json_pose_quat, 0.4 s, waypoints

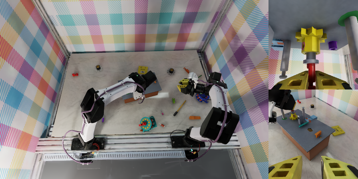R 289 -256 210, 45 84 -30, 88 -47 0, 23. L 344 36 163, 64 29 -71, -43 90 -1, 7. Camera -162 21 959, 49 -1 -87, -2 -100 -1
{"right": {"position": [0.289, -0.256, 0.210], "rotation": [0.303, -0.691, -0.415, -0.508], "gripper": 0.023}, "left": {"position": [0.344, 0.036, 0.163], "rotation": [0.370, -0.204, 0.903, 0.079], "gripper": 0.007}}

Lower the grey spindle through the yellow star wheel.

{"right": {"position": [0.290, -0.256, 0.210], "rotation": [0.303, -0.691, -0.416, -0.508], "gripper": 0.024}, "left": {"position": [0.344, 0.036, 0.156], "rotation": [0.370, -0.201, 0.903, 0.083], "gripper": 0.000}}
